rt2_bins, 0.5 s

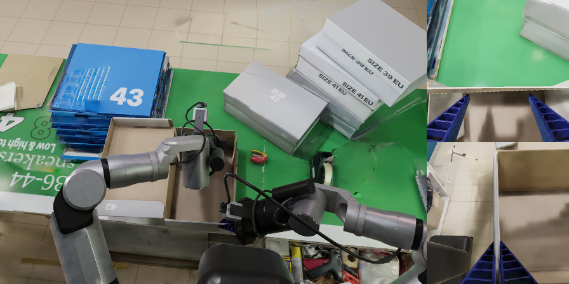R 282 15 100, -3 74 -67, 100 4 0, 7. L 557 97 112, 71 1 -71, 2 -100 0, 84. Camera 19 28 1030, 49 3 -87, 10 -100 2

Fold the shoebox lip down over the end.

0 128 128 128 128 128 128 255 135 133 148 181 119 139 0
